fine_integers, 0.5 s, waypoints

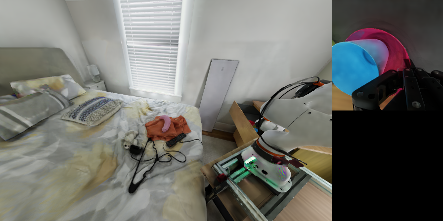R 169 -568 -121, 21 -16 -96, -69 67 -27, 2. Camera -56 649 693, 75 -36 -56, -41 -91 3
16880,-56770,-12105,-11735,27462,-3557,237

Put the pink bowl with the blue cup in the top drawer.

16822,-56631,-12431,-11805,27435,-3557,1376
